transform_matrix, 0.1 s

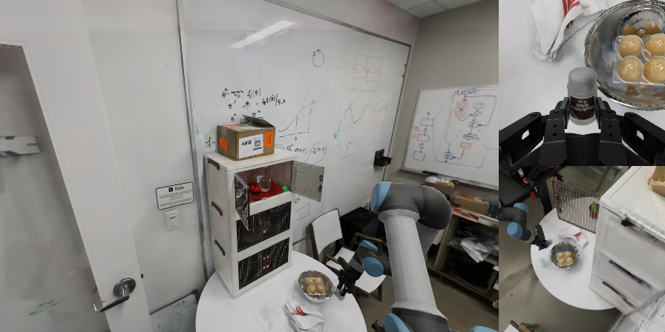R 496 -207 137, 13 42 -90, 88 -47 -9, 30. Camera 33 616 1107, 83 -47 -31, -50 -87 -1
matrix: 0.461 0.877 0.131 0.496 0.777 -0.471 0.418 -0.207 0.428 -0.091 -0.899 0.137; gripper: 0.030

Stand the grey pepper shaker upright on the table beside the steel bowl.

matrix: 0.424 0.883 0.202 0.479 0.715 -0.463 0.524 -0.216 0.556 -0.078 -0.827 0.127; gripper: 0.000
